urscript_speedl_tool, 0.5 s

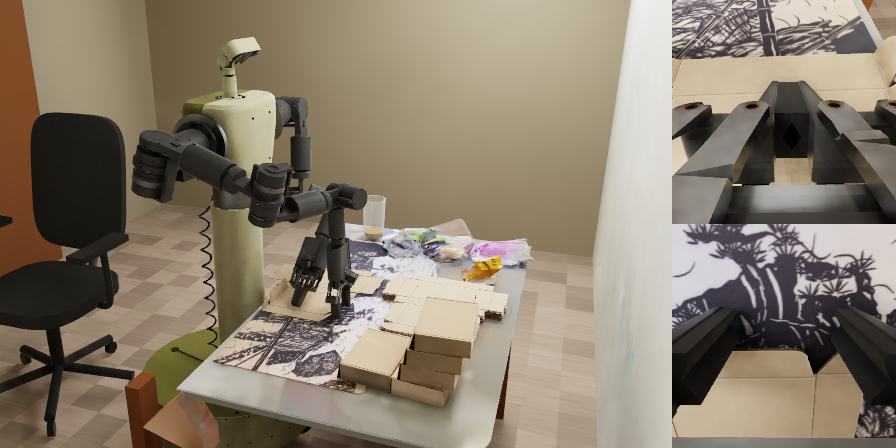R 15 845 1611, 5 100 -3, -38 -1 -92, 61. L -111 840 1659, -32 62 -71, -92 -1 40, 0. Camera 864, 0 34 94, 100 0 0

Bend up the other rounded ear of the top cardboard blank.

speedl(in_tool([-0.029, 0.001, -0.028, 0.00, 0.00, 0.00]), a=5) # right
rq_move(56) # right
speedl(in_tool([0.000, 0.000, 0.000, 0.00, 0.00, 0.00]), a=5) # left
rq_move(255) # left
